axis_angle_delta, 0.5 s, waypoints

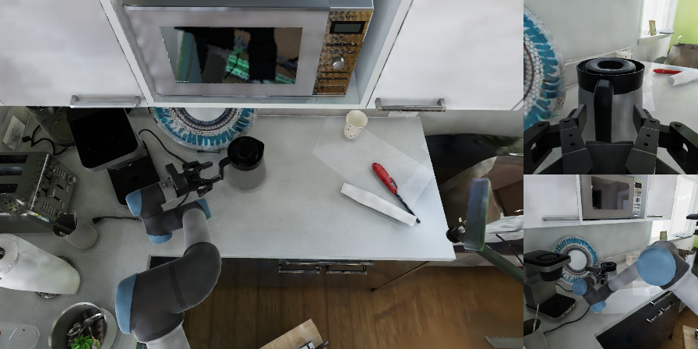R 736 176 152, 53 -83 -20, -84 -54 0, 53. Camera 176 0 1220, 46 0 -89, 1 -100 0

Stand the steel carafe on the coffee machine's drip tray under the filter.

position: 1.7 -3.0 -0.6; rotation: -0.78 -0.59 -0.24 1.7; gripper: 5.4
